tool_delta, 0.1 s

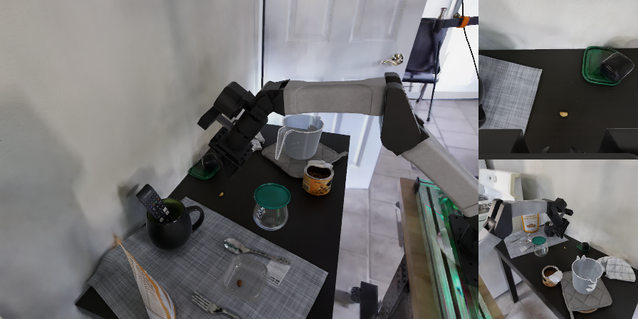R -34 449 591, -52 82 23, 38 -1 92, 25. Camera 558, -2 57 82, 100 3 0

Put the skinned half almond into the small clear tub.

R499507533501504500501
